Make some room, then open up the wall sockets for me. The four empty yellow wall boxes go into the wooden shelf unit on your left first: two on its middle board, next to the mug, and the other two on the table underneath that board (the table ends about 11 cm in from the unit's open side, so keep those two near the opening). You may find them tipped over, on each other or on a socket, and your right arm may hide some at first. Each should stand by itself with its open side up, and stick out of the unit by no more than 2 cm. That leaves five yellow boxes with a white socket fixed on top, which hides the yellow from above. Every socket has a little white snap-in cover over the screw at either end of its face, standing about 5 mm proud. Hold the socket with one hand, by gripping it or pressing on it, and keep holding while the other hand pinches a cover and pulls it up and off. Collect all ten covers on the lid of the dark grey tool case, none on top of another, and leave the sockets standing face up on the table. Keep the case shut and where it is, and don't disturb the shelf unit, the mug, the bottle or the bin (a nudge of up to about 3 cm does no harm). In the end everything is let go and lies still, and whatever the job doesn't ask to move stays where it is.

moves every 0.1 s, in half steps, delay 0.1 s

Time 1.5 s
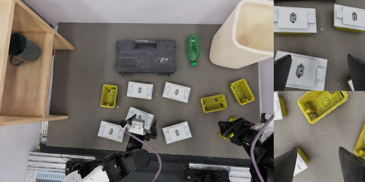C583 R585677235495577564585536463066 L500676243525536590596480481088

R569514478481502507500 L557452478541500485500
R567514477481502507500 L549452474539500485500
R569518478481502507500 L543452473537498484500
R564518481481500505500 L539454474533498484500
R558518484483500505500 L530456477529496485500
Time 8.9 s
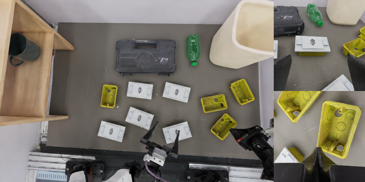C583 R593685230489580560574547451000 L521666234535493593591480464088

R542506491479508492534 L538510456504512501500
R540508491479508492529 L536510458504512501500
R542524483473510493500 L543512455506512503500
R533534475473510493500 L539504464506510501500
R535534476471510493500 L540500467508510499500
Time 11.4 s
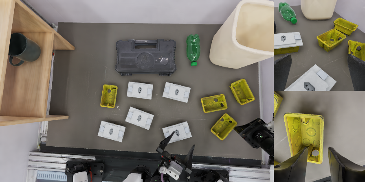C583 R604693228504593537573523435034 L538669221551488585584484448088

R496504497
R496504497
R497504495
R497504495
R497504495
R498502498
hold
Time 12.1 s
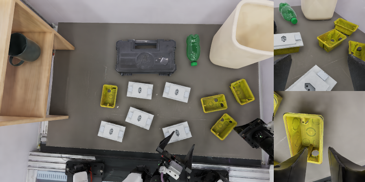C583 R604693228504593536573523435034 L538669222551488585584484448088

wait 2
R498526502496498501500
R493552503493498503500
R491568505493498503500
R492566509
R500546514
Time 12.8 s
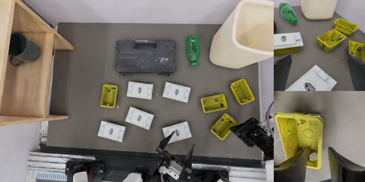C583 R602701227500595532573522435034 L538669222551488585584484448088

R505532519507502495500
R505518517507504495500
R506510513505504497500
R504504511
R505502507
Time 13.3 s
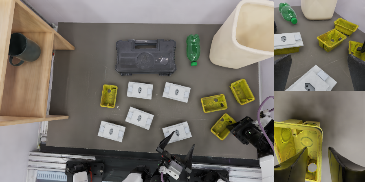C583 R602706229501594534573522435034 L538669222551488585584484448088

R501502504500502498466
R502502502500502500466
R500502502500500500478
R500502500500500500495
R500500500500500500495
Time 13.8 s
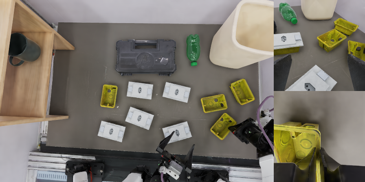C583 R602707229502594534573522435006 L538669222551488585584484448088

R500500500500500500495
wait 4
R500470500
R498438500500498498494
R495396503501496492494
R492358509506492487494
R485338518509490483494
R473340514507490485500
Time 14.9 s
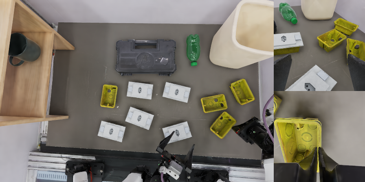C583 R602695232505593536575520437002 L538669222551488585584484448088

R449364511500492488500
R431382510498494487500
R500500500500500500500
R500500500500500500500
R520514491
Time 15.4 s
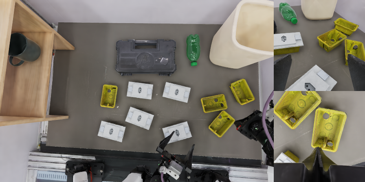C583 R597679237509592539580517442000 L538669222551488585584485448088

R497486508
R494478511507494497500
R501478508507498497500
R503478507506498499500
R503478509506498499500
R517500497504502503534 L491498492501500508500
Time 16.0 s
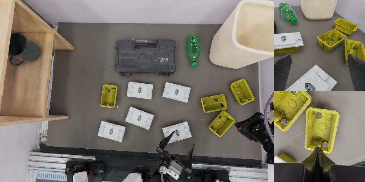C583 R596680237509592538580516443000 L538669222551488585584485448088

R529522485501504506534 L484496487500500514500
R533542475496506509529 L478494484501498516500
R527544476494504509500 L478488484501498514500
R509550481494502511500 L479486492502498513500
R500550488496500509500 L484494497501498514500
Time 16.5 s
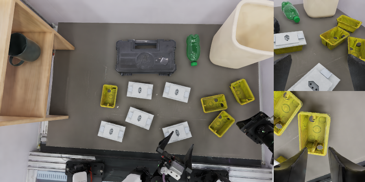C583 R601681235509592538577518439034 L537669222551491586585489448088

R498552487496502509500 L486498500501498514500
R500548488496502509500 L490494500502498513500
R501540492496502509500 L492488501502500511500
R501538492497502508500 L492482501503500507500
R499538492497502508500 L493476503503500505500
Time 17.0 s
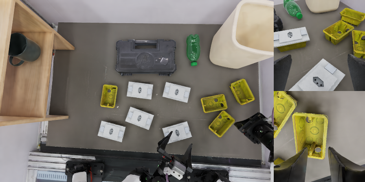C583 R602687234506593537576520438034 L536671222551496586586497448088

R498538489497502508500 L495472505
R498536489497502508500 L495472505502500502500
R498530489497502508500 L497470506
R496526489497502508500 L498468502
R496522489497500506500 L500466500503500494500
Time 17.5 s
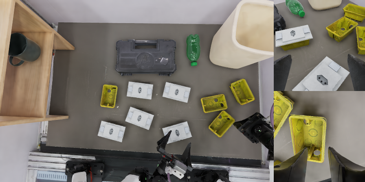C583 R603690234505593536575521437034 L535672222551498586586501449088

R494520489497500506500 L500468500503500494500
R494520489497500506500 L500468500503500492500
R494520489497500506500 L500468500503500492500
R496518489497500506500 L500476500501500494500
R497510493 L502484500
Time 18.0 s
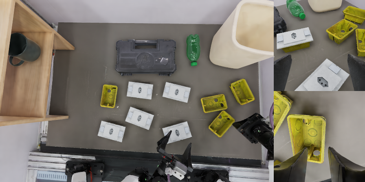C583 R602692233504593536574521436034 L535669223551497586586501449088

R498504500 L502494498
hold
L500506500
L500506500
L500506498
L500506498
L500506500
L500504500
L500506500
L500506500
L500504500
L500504500
L500504500
L500504500
L500504500
L500504500
L500504500
R499530496494502501500 L500504500
R495558491492504501500 L500504500
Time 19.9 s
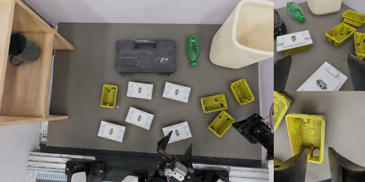C583 R602693232503593536574522436034 L535667223551496586586499449088

R495558491492504501500 L500504500
R496554499494504499500 L500504500
R501542514503504494500
R505530517505504495500
R502530513503504494500
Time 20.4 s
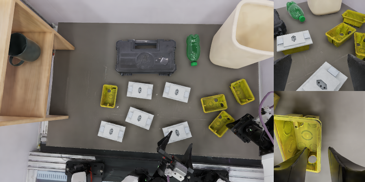C583 R600703231500595531574521436034 L535667223551496586586499449088

R505524515503504494500
R506518513503504494500
R505512507501504496500
R507504505501506496500
R505500505501506496500
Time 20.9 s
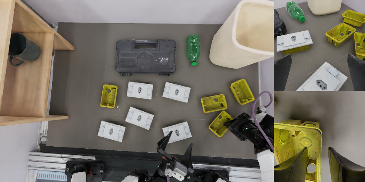C583 R599707232500595532574521436034 L535667223551496586586499449088

R504500503501506496466
R504500503500504498466
R504500501500504498478
R502500500500502498495
R502500500500502498495
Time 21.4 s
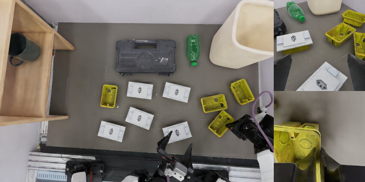C583 R600707232501595532573521435006 L535668223551496586586499449088

R502500500500500498495
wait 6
R502490500
R502480500
R502464500
R502450498
R502452500
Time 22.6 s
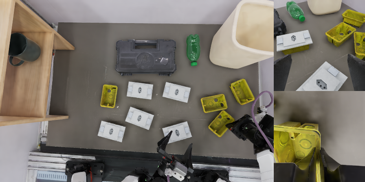C583 R600707231503595531573519434006 L536668223551496586586499449088

R501456506
R499466508
R495472505
R497472506
R497476508
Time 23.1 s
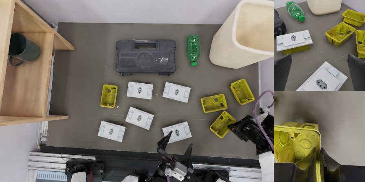C583 R600704231504595530573518434006 L536668223551496586586499449088

R497484506
R496492501
R496498501
R496500501
R497500504
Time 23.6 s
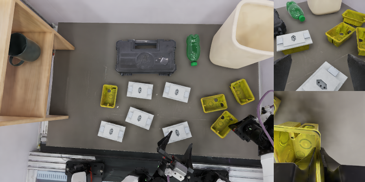C583 R600701232503595531573519434006 L536668223551496586586499449088

hold
hold
hold
hold
R495468503502498498494
R487434506503496496494
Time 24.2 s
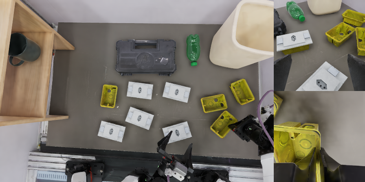C583 R600701232502595532573520435006 L536668223551496586586499449088

R451410514507494495495
R416404518509490494494
R397434510503492494494
R402462503496500497495
R418480502494506497494
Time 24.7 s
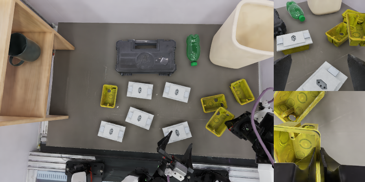C583 R587685237501591541581523446006 L536668223551496586586499449088

R451492499495512495494
R454486506499512494494
R451478514503510492495
R437470521506508491495
R452476518505508493494
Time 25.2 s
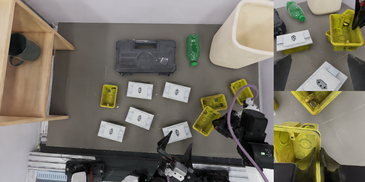C583 R572682239500591540583522449006 L535668223551496586586499449088

R450460528506508491494
R447444537504508489494
R449450523504508489494
R459474503502508490494
R490506476495512491494
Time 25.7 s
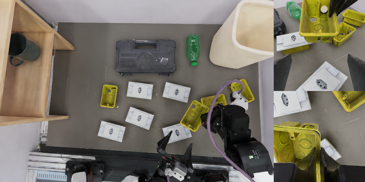C583 R555670245498588548587525457006 L535668223551496586586499449088

R503512470494514489494
R505508474498512489494
R500508476497510491494
R503510480497510491494
R505514481497510491494
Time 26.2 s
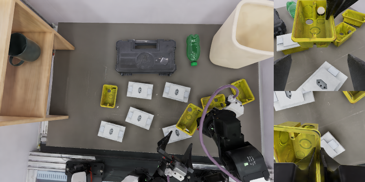C583 R553669241500588547586524455006 L535668223551496586586499449088

R503514480497508491494
R505514483497508491494
R510518488497508491494
R514520490495510491494
R516522493495510491494
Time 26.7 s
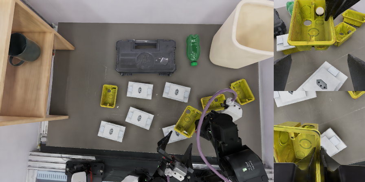C583 R552667239500588548586524455006 L535668223551496586586499449088

R516522493495508491494
R515520495495508491494
R513518494497506493494
R509510497499504496494
R504506499
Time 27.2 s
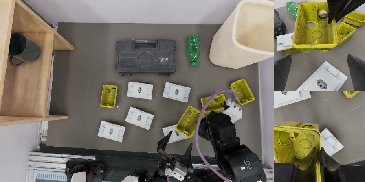C583 R553670239504589546585521452006 L535668223551496586586499449088

hold
hold
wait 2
L507500516
L513500529500498498500
L515500531
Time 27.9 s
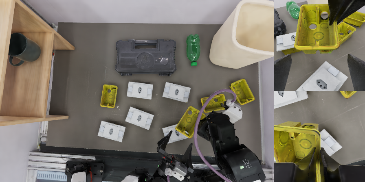C583 R554670238506589546585520451006 L536668223551496586586500449088

L521490532
L528474525501500492500
L531466522502500490500
L525472521499502492500
L521478520499506494500
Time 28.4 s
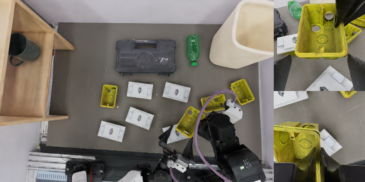C583 R554670238506589546585520452006 L537670229550496587587501450088

L519478520497508493500
L521476520497510491500
L520474516497508491500
L518472511499506492500
L515472507499504492500
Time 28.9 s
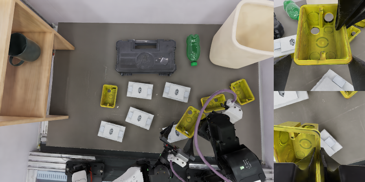C583 R554670239506588546585520452006 L539672232553498584584499446088

L513470504501502492500
L511470504501500494500
L511470504501500494500
L511470504501500494500
L509472504501500494500
